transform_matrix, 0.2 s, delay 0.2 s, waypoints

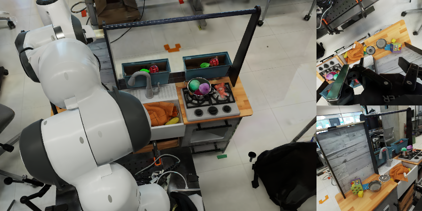R 526 131 479, 0 -4 -100, 43 90 -3, 88. Camera -139 -80 1271, 53 -6 -84, -12 -99 0
matrix: -0.901 0.435 0.004 0.526 0.434 0.900 -0.039 0.131 -0.021 -0.034 -0.999 0.479; gripper: 0.088

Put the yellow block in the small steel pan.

matrix: -0.753 0.652 0.091 0.619 0.626 0.752 -0.208 0.207 -0.204 -0.100 -0.974 0.331
